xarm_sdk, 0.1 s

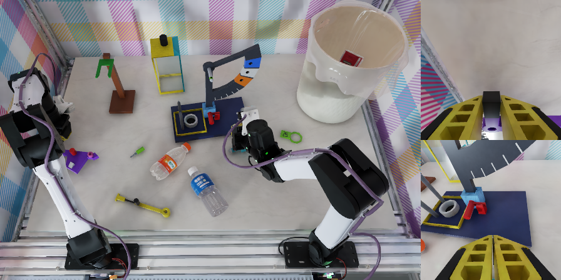R 380 -86 88, 82 36 -45, 33 -93 -15, 0. L 381 501 37, -18 3 -98, -15 -99 0, 18. Camera -166 -6 948, 50 1 -87, -1 -100 -1
right.set_servo_cartesian([379.7, -86.4, 87.6, -161.8, -61.9, 3.4])
right.set_gripper_position(0)
left.set_servo_cartesian([381.3, 500.5, 36.9, 180.0, 10.3, -8.5])
left.set_gripper_position(163)

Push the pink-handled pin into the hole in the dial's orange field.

right.set_servo_cartesian([352.0, -123.3, 154.8, -153.6, -74.3, 3.8])
left.set_servo_cartesian([369.6, 477.1, 89.9, 182.0, 10.0, -9.1])
left.set_gripper_position(0)
